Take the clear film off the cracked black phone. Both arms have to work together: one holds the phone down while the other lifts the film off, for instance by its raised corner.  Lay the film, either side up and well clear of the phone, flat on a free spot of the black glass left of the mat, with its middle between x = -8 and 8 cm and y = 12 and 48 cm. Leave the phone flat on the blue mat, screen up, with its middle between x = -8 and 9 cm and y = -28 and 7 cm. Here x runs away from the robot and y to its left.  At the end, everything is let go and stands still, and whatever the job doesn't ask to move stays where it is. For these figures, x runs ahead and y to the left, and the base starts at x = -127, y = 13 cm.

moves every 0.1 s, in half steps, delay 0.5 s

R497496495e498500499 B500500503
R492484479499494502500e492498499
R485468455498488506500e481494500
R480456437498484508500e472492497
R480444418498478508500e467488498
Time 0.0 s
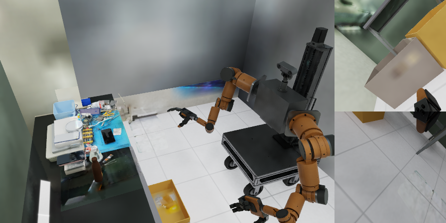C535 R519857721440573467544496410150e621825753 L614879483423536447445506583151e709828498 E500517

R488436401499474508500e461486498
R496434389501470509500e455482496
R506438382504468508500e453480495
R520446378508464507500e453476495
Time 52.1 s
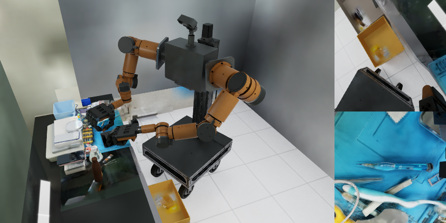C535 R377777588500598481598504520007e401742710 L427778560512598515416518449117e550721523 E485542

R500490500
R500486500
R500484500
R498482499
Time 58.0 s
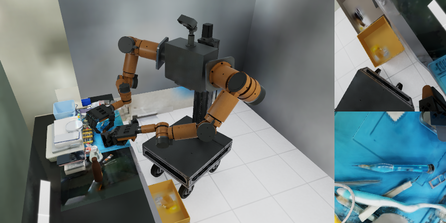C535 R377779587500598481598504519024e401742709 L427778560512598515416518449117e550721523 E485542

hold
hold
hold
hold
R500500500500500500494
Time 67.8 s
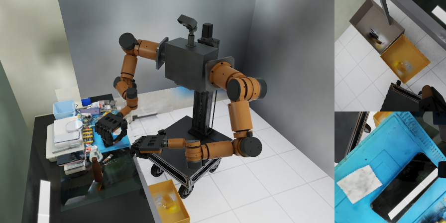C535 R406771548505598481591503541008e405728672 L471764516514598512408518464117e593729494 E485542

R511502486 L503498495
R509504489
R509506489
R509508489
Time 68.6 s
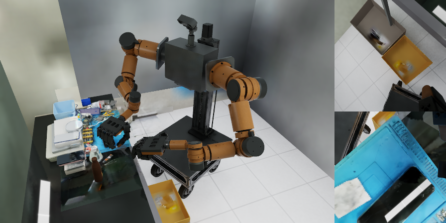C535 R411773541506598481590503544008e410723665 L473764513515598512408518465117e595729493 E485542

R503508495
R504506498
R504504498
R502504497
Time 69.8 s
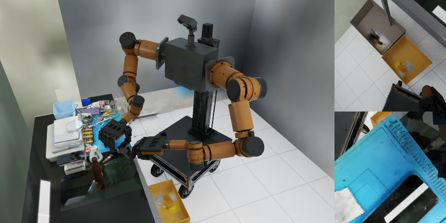C535 R413777538506598481590503544008e417720661 L473764513515598512408518465117e595729493 E485542

hold
R501502498
R501502498
R503502499
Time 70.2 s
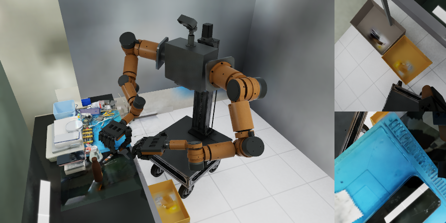C535 R414779538506598481590503544008e418719660 L473764513515598512408518465117e595729493 E485542

R501504498
R501504498
hold
hold
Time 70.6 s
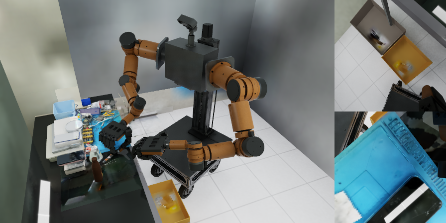C535 R414779538506598481590503544008e420718660 L473764513515598512408518465117e595729493 E485542

hold
hold
R501498498500498500509
R501498498500498500509
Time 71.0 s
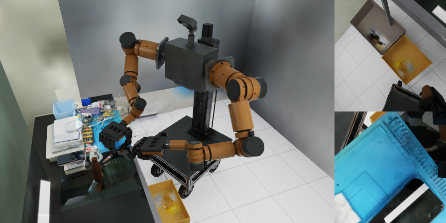C535 R414780538506598481590503544008e421718659 L473764513515598512408518465117e595729493 E485542

R498498499500500500509
R500496500500500500507
R500494500
R500492500
R499486502
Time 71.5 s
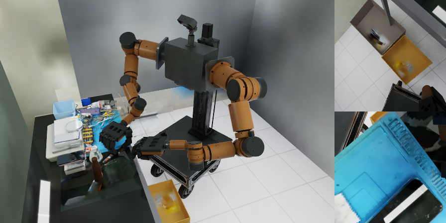C535 R414780538506598481589503545015e421718659 L473764513515598512408518465117e595729493 E485542

R500482504
R499480506500500500508
R498476508501500498508e461494502
R499484506e471492499
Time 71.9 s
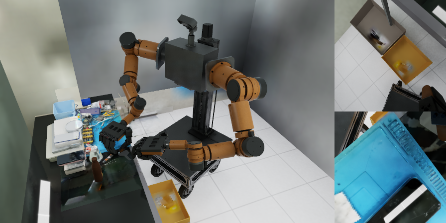C535 R414779538505598481589504545023e420718659 L473764513515598512408518465117e595729493 E485542

R498482508
R503478514
R502478515
R501480517
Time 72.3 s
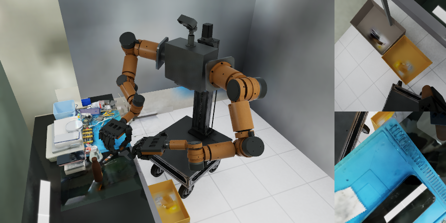C535 R414775539505598482590503544031e414719660 L473764513515598512408518465117e595729493 E485542

R503480518
R506480517
R506480517
R505482519
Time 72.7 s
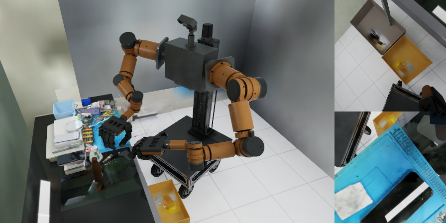C535 R414771541506598482590503544031e408718661 L473764513515598512408518465117e595729493 E485542

R505482519
R504486512
R506486513
R505482519
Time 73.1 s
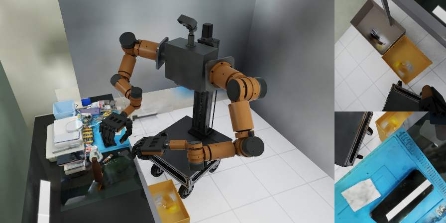C535 R415767545506598482590503544031e403719664 L473764513515598512408518465117e595729493 E485542

R504484516
R503492507
hold
hold
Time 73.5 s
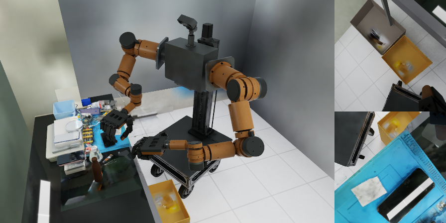C535 R416763549506598482590503544031e400719665 L473764513515598512408518465117e595729493 E485542

hold
hold
hold
hold
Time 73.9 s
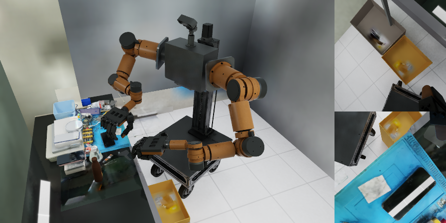C535 R416761551506598482590503544031e398720667 L473764513515598512408518465117e595729493 E485542

hold
hold
hold
hold
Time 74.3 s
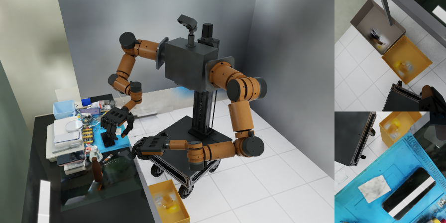C535 R416761551506598482590503544031e398720667 L473764513515598512408518465117e595729493 E485542

hold
hold
hold
hold
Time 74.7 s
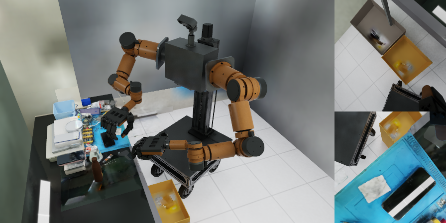C535 R417761551506598482589503545031e398720667 L473764513515598512408518465117e595729493 E485542

done
